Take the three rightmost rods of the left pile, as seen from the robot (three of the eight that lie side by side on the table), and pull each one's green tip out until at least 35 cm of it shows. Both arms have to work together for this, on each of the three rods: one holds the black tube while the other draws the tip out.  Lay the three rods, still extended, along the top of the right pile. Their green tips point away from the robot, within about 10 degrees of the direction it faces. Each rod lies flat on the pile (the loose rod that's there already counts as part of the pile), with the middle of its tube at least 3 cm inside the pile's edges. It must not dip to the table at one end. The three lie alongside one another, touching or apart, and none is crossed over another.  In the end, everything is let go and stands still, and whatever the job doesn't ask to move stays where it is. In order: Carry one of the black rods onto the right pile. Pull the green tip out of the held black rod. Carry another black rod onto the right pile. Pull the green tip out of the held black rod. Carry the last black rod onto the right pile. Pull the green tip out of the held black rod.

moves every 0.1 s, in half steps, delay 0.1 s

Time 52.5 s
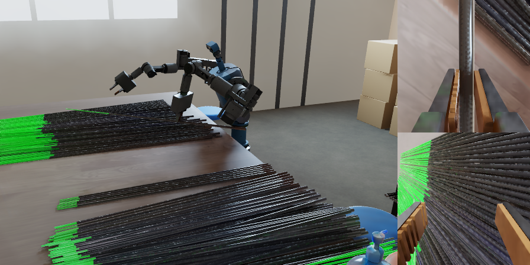C520 R346657875420559488550576541045 L469657711478597512547499588009 E500529

L412530529496458501492
L413534537496460501492
L417538544495460503492
L419542553497462505492
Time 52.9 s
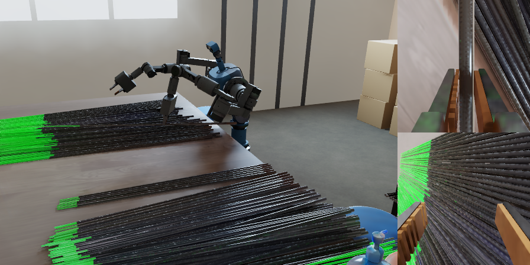C520 R346657875420559488550576541045 L448665718475597500511503599009 E500529

L425544554499464506492
L434546560501466506492
L444544562501470506492
L455538558501476506492
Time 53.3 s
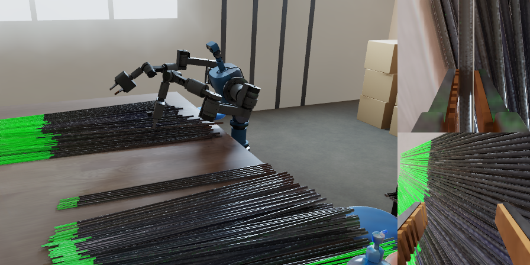C520 R346657875420559488550576541045 L435673728472596494487502599009 E500529

L464534554503480507492
L472530547503484507492
L480522535501488504492
L490512520500494502492
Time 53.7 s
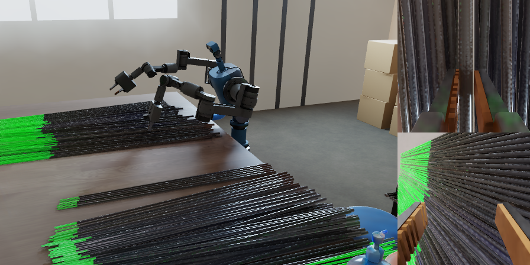C520 R346657875420559488550576541045 L427680739468594491472500596009 E500529

L496504507
hold
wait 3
L500510500503500496492
L500522500503500495492
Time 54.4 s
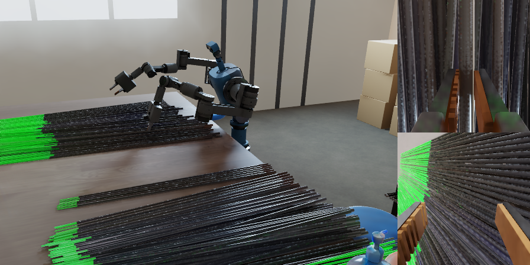C520 R346657875420559488550576541045 L426681740468594490470500595009 E500529

L500526500
L500524502
L502514502
L502510500
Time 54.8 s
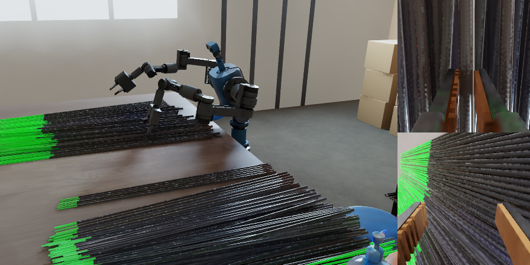C520 R346657875420559488550576541045 L426686741470595491470499595009 E500529

L500512500
L500512500
L500508500
L500504500500500498514
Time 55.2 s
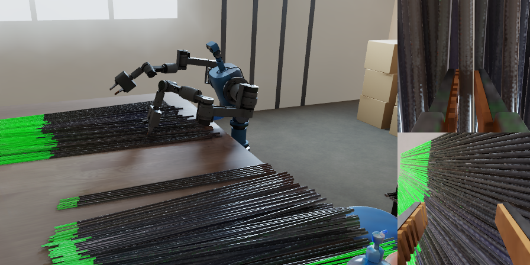C520 R346657875420559488550576541045 L426688741470595491470499595009 E500529

L500502500500500498514
L500500500500500500505
hold
hold
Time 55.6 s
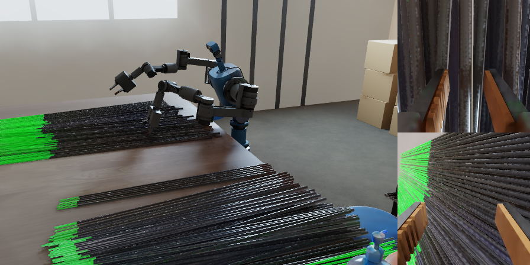C520 R346657875420559488550576541045 L426688741470595492470499595023 E500529

hold
L500488500
L500478500
L498474500
L500472500
L500472500
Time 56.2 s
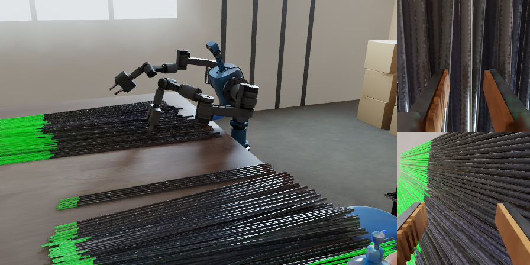C520 R346657875420559488550576541045 L426684741471595492470499595023 E500529

L500474500
L500486500
L500496502
hold
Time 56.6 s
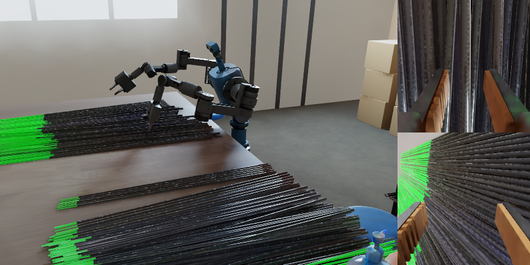C520 R346657875420559488550576541045 L426680741470595492470499595023 E500529

hold
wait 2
L500500492
L498498471
L497494444
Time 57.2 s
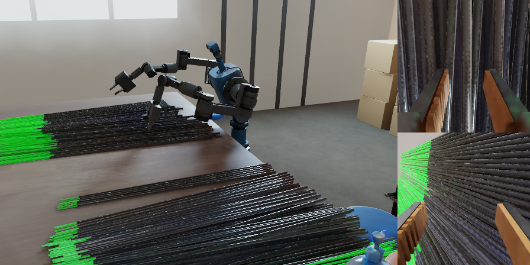C520 R346657875420559488550576541045 L426680739471595492470499595023 E500529

L499494418
L504494395500496500500
L512494376
L522494357
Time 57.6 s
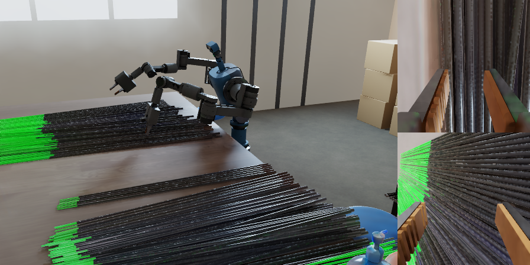C520 R346657876420559488550576541045 L427679720471595491469500595023 E500529

L533496343
L546498336500496500500
L561500335
L575504338
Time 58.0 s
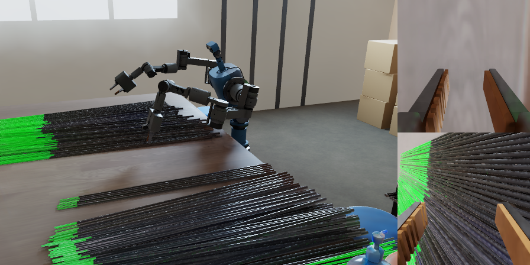C520 R346657876420559488550576541045 L435678687471595491469500595023 E500529

L588510343500496500500
L598514355
L606516365502494500500
L611516380
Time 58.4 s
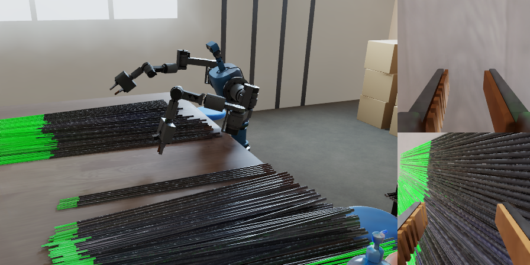C520 R346657876420559488550576541045 L454680655471595490468500595023 E500529

L609518396
L606520412
L599520429
L588518443
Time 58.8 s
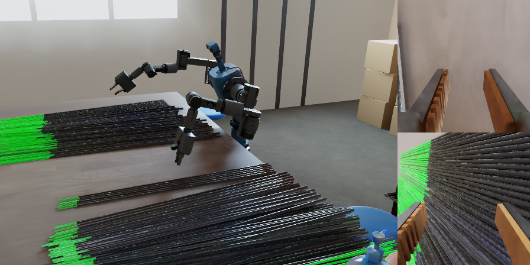C520 R346657875420559488550576541045 L477684634471595490467500594023 E500529

L572514458
L553512472500496500500
L530506486
L511502494
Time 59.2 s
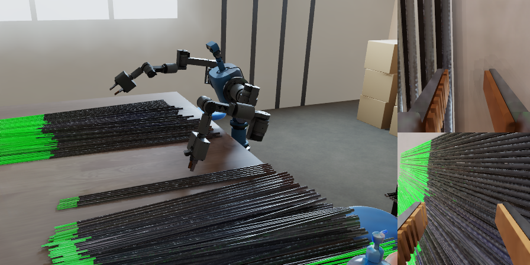C520 R346657875420559488550576541045 L491687626471595490465499594023 E500529

hold
hold
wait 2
L500508500
L502516500
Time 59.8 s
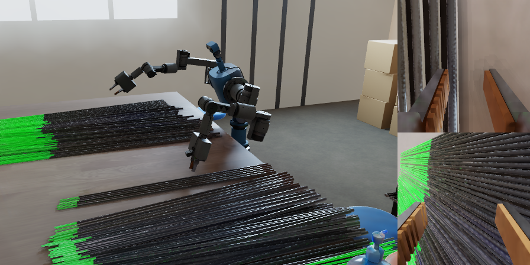C520 R346657875420559488550576541045 L492687625471595490465499594023 E500529

L502520498
L500520498
L500518500
L500516500
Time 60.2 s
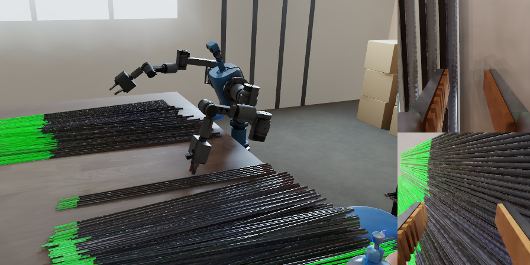C520 R346657875420559488550576541045 L492691625471595489465500594023 E500529

L502512500
L502508500
L499504504
L496502509
